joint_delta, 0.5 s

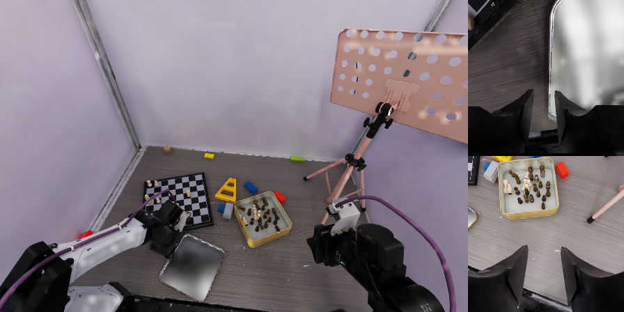R joints 18 35 59 -55 -2 -1, 183 -239 266, 80 29 -52, 34 -94 0, 45. L joints -25 75 39 -42 -3 -7, 185 221 33, 21 -5 -98, -30 -95 -1, 29. Camera -89 -22 828, 71 5 -71, 9 -100 3

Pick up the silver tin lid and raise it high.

R500500500500500500501 L503530480560510500501
